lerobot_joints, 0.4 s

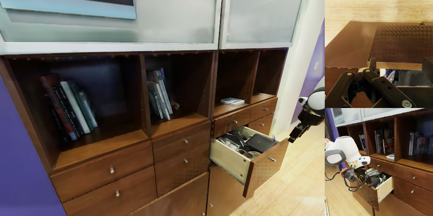R joints -19 -30 -7 -159 -1 144 -32, 378 -169 -100, 24 -5 -97, -15 99 -8, 72. Camera 55 626 309, 89 -29 -34, -33 -94 -6
{"j1.pos": -19.0, "j2.pos": -29.6, "j3.pos": -6.8, "j4.pos": -158.7, "j5.pos": -1.1, "j6.pos": 143.6, "j7.pos": -32.2, "grip.pos": 83}

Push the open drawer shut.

{"j1.pos": -17.6, "j2.pos": -21.5, "j3.pos": -3.5, "j4.pos": -163.0, "j5.pos": -1.0, "j6.pos": 156.4, "j7.pos": -28.1, "grip.pos": 82}
